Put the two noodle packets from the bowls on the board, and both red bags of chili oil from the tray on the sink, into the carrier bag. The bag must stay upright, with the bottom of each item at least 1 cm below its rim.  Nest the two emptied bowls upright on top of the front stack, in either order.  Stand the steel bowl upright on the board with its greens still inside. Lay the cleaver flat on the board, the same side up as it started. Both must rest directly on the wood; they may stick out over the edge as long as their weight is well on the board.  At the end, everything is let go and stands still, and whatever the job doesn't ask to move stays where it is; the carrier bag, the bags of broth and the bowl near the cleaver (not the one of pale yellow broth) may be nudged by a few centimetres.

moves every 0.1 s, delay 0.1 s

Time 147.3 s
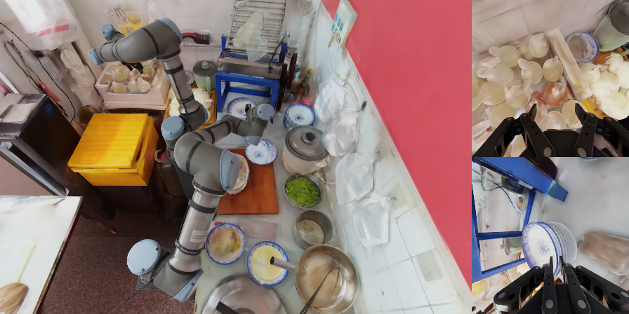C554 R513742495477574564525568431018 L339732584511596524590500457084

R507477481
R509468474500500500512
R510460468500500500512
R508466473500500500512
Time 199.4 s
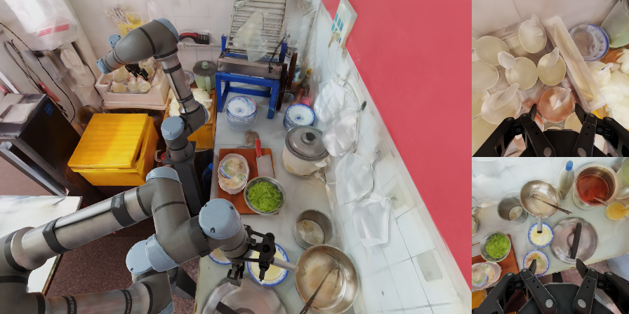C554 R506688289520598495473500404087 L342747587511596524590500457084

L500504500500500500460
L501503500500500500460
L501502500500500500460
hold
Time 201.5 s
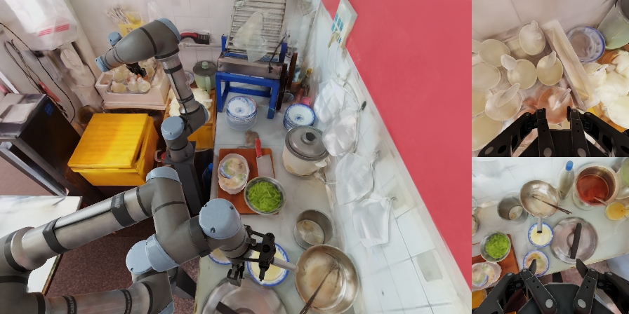C554 R506688289520598495473500404087 L343741586512597523590499457041

L549434465499496501490
L556439459499496501490
L545455467499496500490
L547457466499496500490
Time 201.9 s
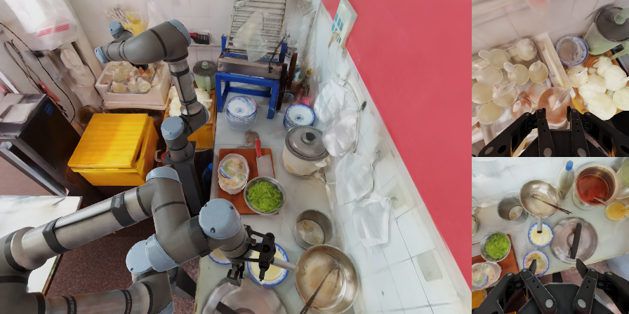C554 R506688289520598495473500404087 L354725578510597523591500460041

L549457464499496500490
L555453461499496501490
L559450457499496501490
L562448455499496501490
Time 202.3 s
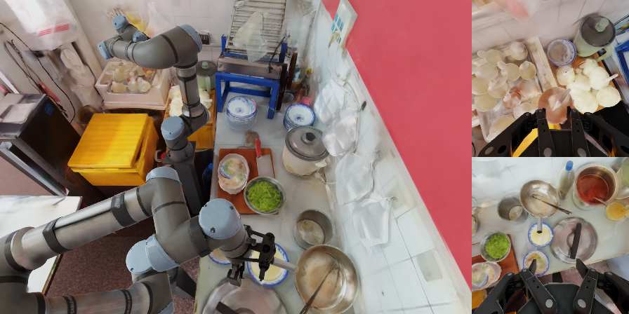C554 R506688289520598495473500404087 L365715570510597522593499463041

L548460465499497501490
L549459465499497500490
L550458464499496500490
L555454460499496500490
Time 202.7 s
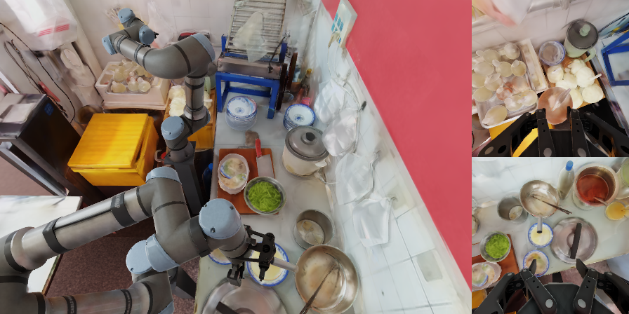C554 R506688289520598495473500404087 L378704560508597522594500465041

L559450457499495501490
L562448455499495501490
L547459466499497501490
L548458465499497501490
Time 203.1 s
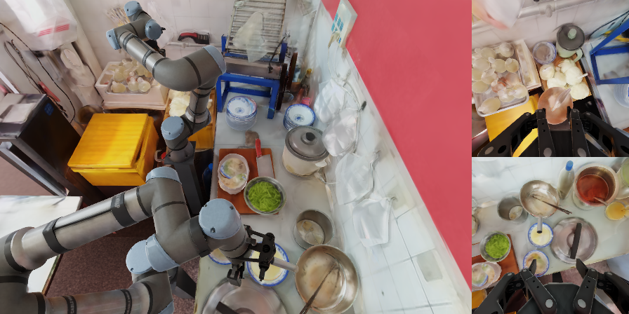C554 R506688289520598495473500404087 L392693551508598521595499469041

L549457464499497501490
L555453460499496501490
L559449457499496501490
L546460466499496501490
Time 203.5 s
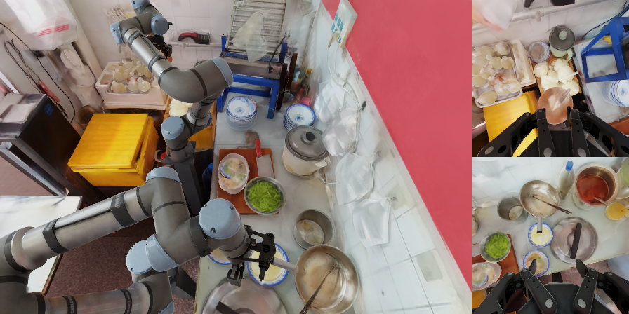C554 R506688289520598495473500404087 L404683542506598520596499472041

L547458465499496500490
L549457464499496500490
L554453460499496500490
L559449457499496501490
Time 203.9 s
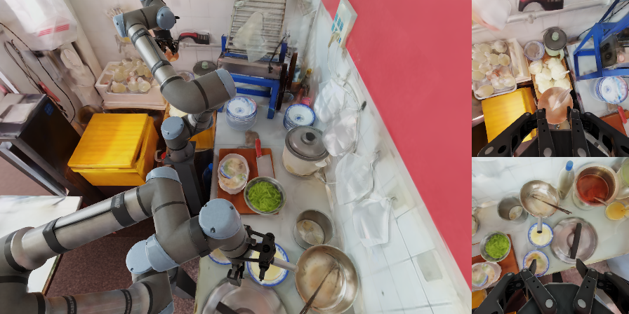C554 R506688289520598495473500404087 L416673533506598519597499475041

L546460465500497501490
L548459464500497501490
L549457463500496501490
L554453460499496501490
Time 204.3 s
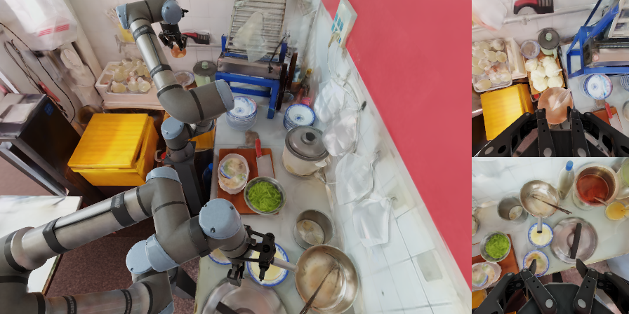C554 R506688289520598495473500404087 L429662524505598518597500478041

L559449456499496501490
L546460465499497500490
L531472475
L517484486
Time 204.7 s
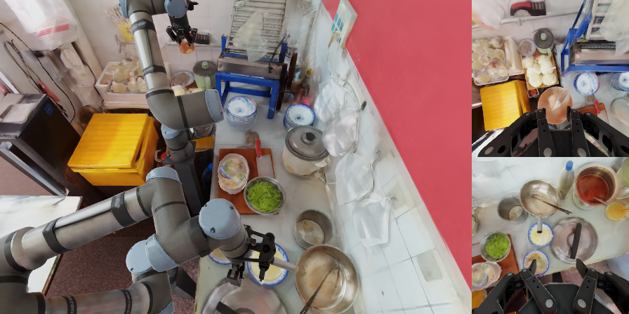C554 R506688289520598495473500404087 L442651515504598517598500481041

L508491493
L504495497
L502497498
L501498499
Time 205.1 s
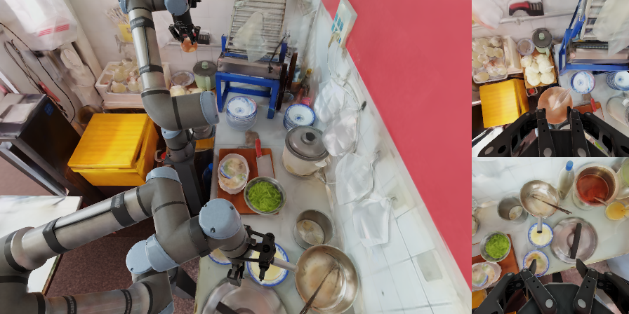C554 R506688289520598495473500404087 L445649513504598517598499481041

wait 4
L501502501
L506505502500504500490
L513510504500509500490
L523517505500516500490
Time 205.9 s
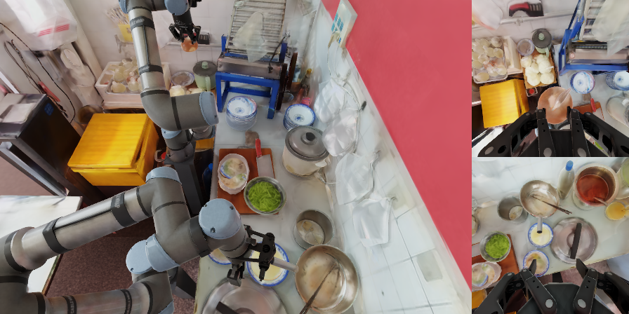C554 R506688289520598495473500404087 L445648513504598517598500481041

L534525506500523500490
L547533505500529500490
L559540502500535499490
L570548496500541499490
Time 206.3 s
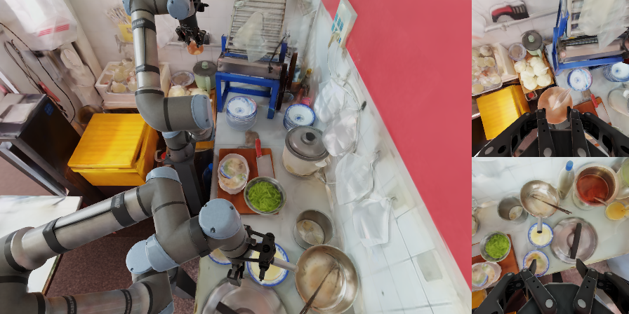C554 R506688289520598495473500404087 L452653514506598516593500464041

L581555487500546499490
L589562475500551499490
L596568461500555498490
L599573445500558498490
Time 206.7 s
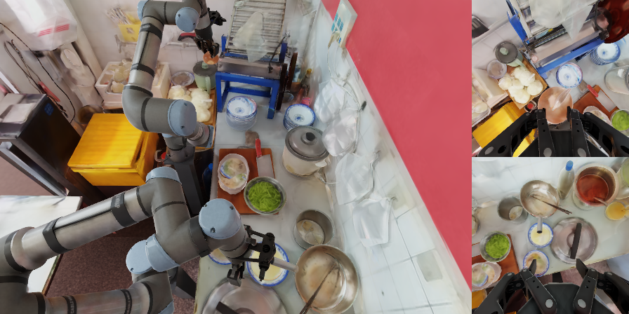C554 R506688289520598495473500404087 L471666512513598513574499433041

L576557452500545498490
L574560438500547498490
L571564424500549498490
L571572405500555498490
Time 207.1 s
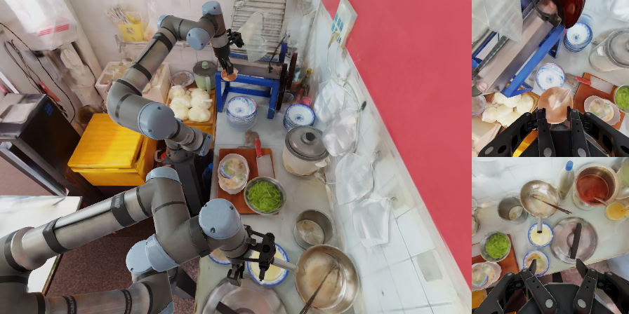C554 R506688289520598495473500404087 L492681500518598506539499408041

L555559420500544498490
L548562406500546498490
L539565394500548498490
L528552414500538499490
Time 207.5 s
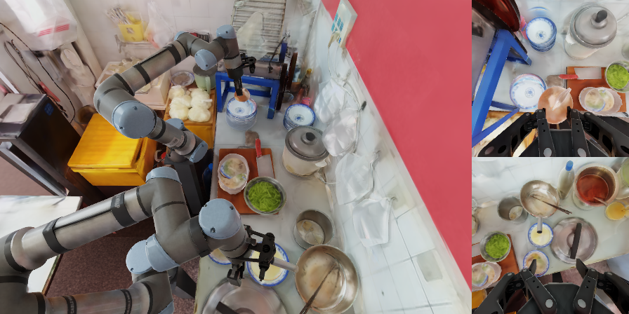C554 R506688289520598495473500404087 L507696479521598498500498400041

L521557401500542498490
L511561392500545498490
L501566379499549498490
L496553403499539498490
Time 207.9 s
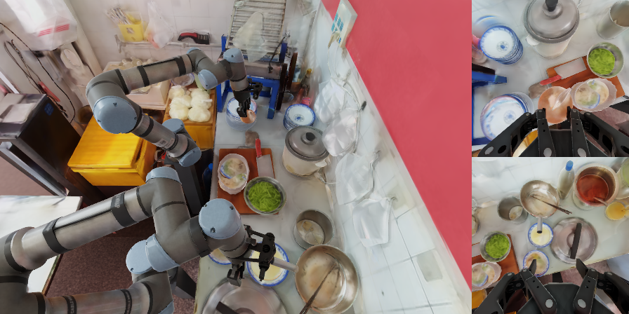C554 R506688289520598495473500404087 L513710456521597491464499407041

L486553401499540498490
L477551403499539498490
L468552401499540498490
L461551404499540499490
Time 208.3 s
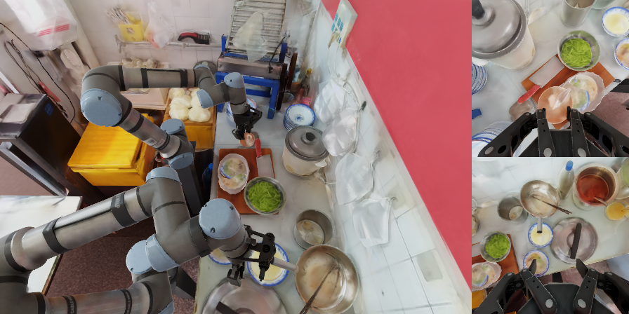C554 R506688289520598495473500404087 L511723431518597484434499425041

L457547413499537499490
L458541427499532499490
L463533443499526499490
L471524459499518499490
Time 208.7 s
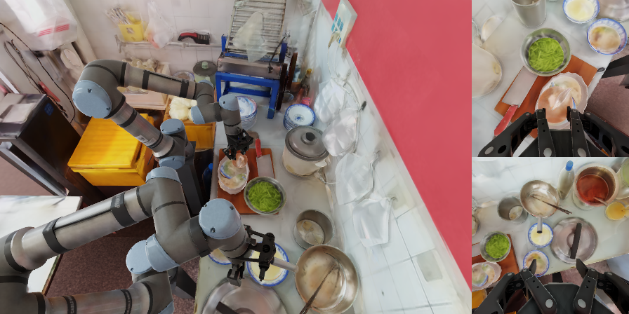C554 R506688289520598495473500404087 L501735410513597478414500448041

L480515474499512499490
L488509485500507500490
L493505492500503500490
L497503496
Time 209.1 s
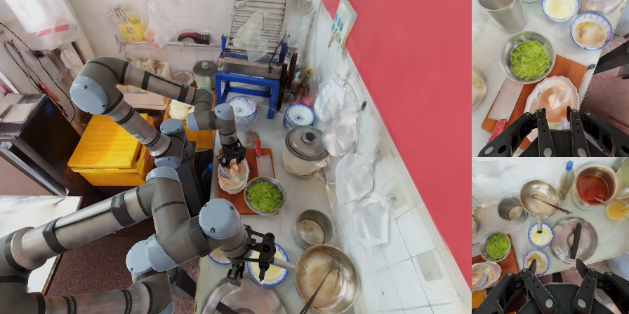C554 R506688289520598495473500404087 L496739402511597476409500459041

L498502498
L499502499
hold
hold
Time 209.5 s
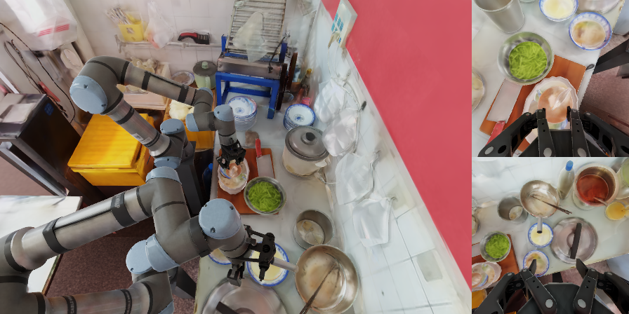C554 R506688289520598495473500404087 L496739401511597476408500460041

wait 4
L500505500
L500511500
L500517500
L500516500
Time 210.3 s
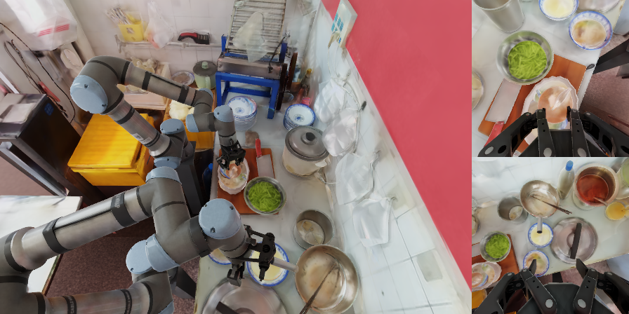C554 R506688289520598495473500404087 L495741401511597476408500460041

L500518500
L500519500
L500521500
L500517500
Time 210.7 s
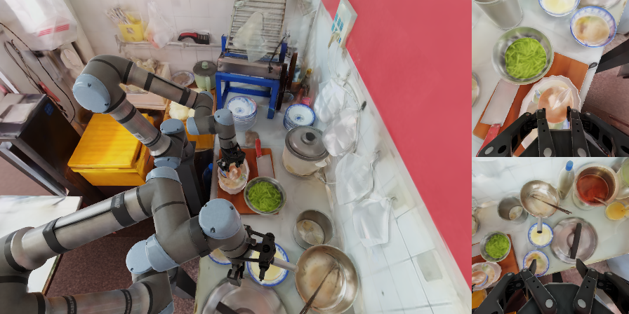C554 R506688289520598495473500404087 L495745401511597476408500460041

L500518500
L500519500
L500521500
L500518500
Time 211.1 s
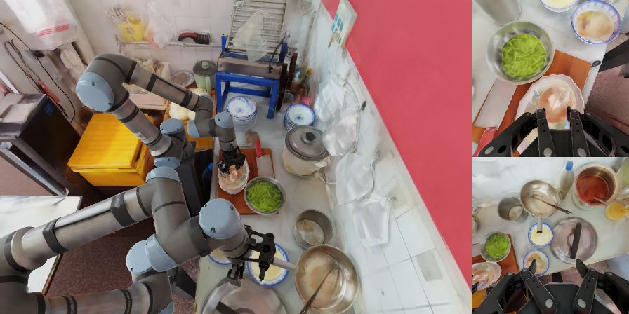C554 R506688289520598495473500404087 L495750401511597476408500460041

L500515500
L500512500
L500508500
L500505500
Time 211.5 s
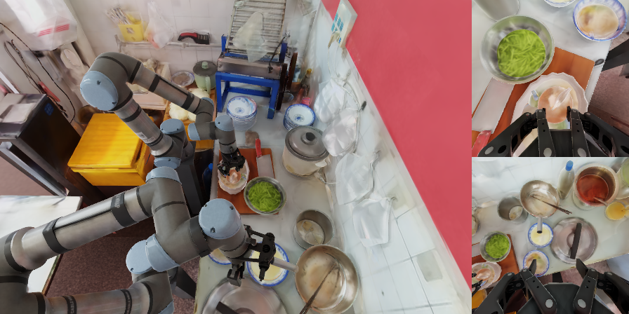C554 R506688289520598495473500404087 L495754401511597476408500460041

L500503500500500500533
L500501500500500500533
L500501500500500500533
L500500500500500500533
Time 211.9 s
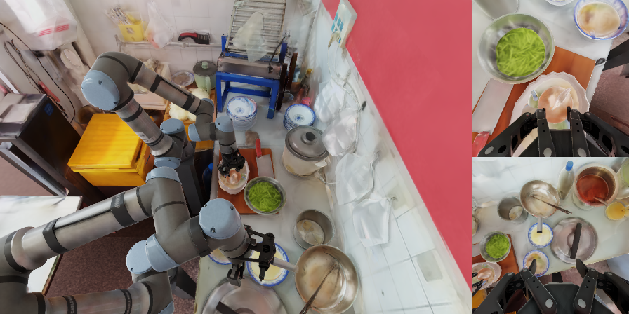C554 R506688289520598495473500404087 L495755401511597476408500460043

L500499500500500500529
L500499500500500500513
L500490500
L500481500
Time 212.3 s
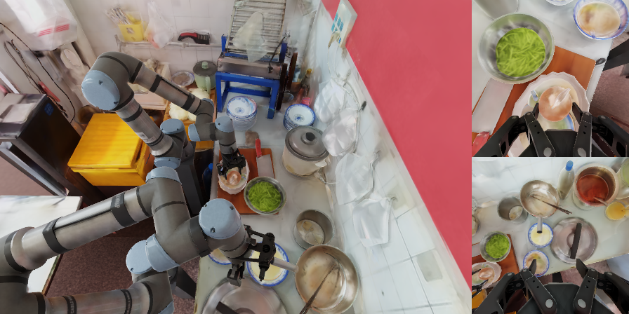C554 R506688289520598495473500404087 L495755401510597476408500460074

L500458507500499500500
L500438514500497500500
L499429532500489500500
L498427548500482501500
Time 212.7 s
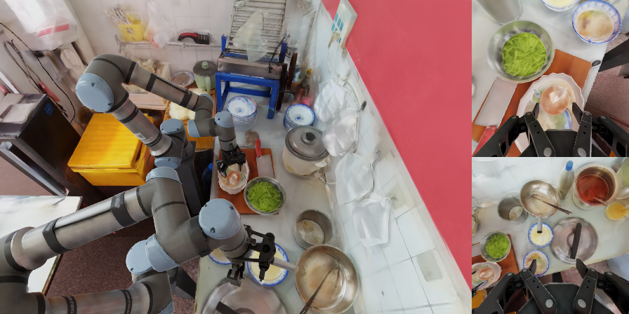C554 R506688289520598495473500404087 L495747403510597476409500459074

L496430562500476501500
L496448551500480501500
L496451557501478501500
L496451561501477501500
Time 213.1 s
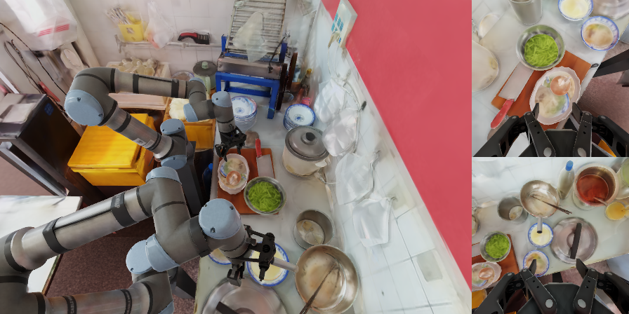C554 R506688289520598495473500404087 L495731415513597478417499444074

L496448569501474501500
L494444575501472501500
L495456559501478501500
L493455560501477501500
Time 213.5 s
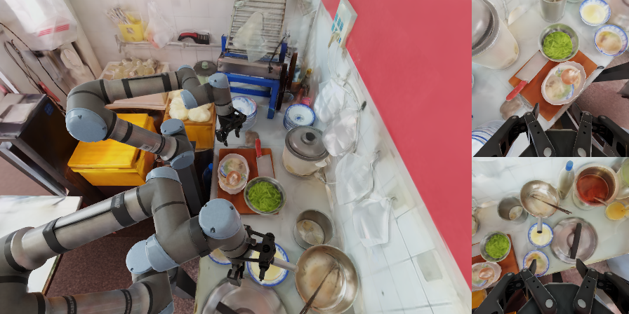C554 R506688289520598495473500404087 L494719431516597482430499428074

L491453562501476501505
L488447569501473502505
L484443574501471502506
L486455557500477501506
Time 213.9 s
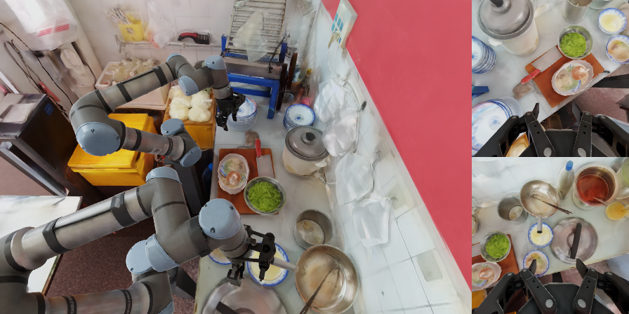C554 R506688289520598495473500404087 L492708446518597486446498416076

L483454558500477501500
L479452559501476501500
L475447564501473501500
L469442568501471502500
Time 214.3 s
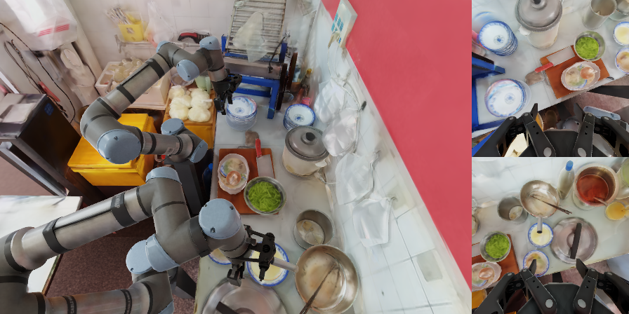C554 R506688289520598495473500404087 L489696461520598491465498406080

L474455553501477501500
L471454553501477502500
L468453554501476502500
L462448559501474502500
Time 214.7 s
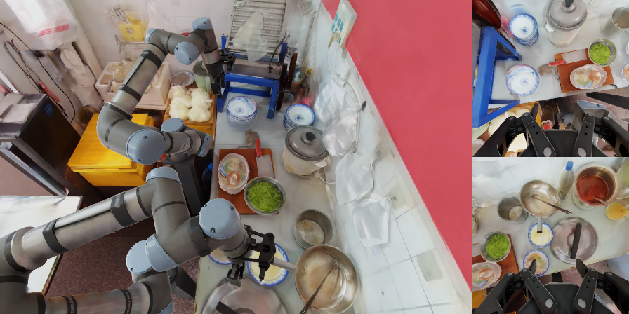C554 R506688289520598495473500404087 L481683477520598496488499401080

L457444563501472502500
L465456548500478501500
L463455549500477501500
L461454550501476501500
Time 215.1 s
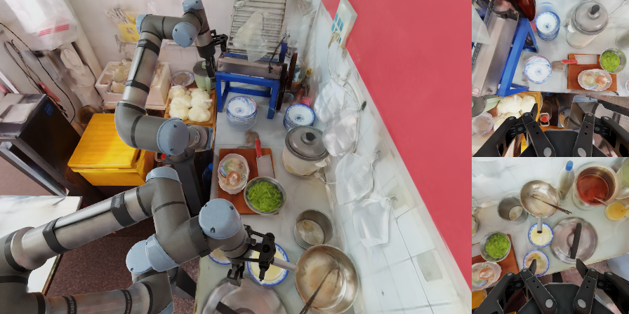C554 R506688289520598495473500404087 L473672490519598500507499400080

L456449556501474501500
L465459544501479501500
L474471531500485501500
L485483517500491501500
